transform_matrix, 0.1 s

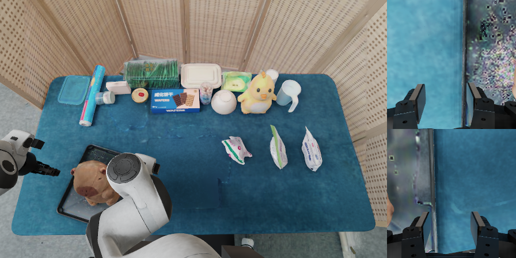R 274 151 111, -12 10 -99, -23 -97 -7, 42. L 343 493 113, -2 -7 -100, -23 -97 7, 42. Camera 242 -30 869, 35 2 -94, 4 -100 0
right matrix: 0.967 -0.225 -0.122 0.274 -0.213 -0.972 0.101 0.151 -0.142 -0.072 -0.987 0.111; gripper: 0.042
left matrix: 0.973 -0.229 -0.025 0.343 -0.230 -0.971 -0.066 0.493 -0.009 0.070 -0.998 0.113; gripper: 0.042

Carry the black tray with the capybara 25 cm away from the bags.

done
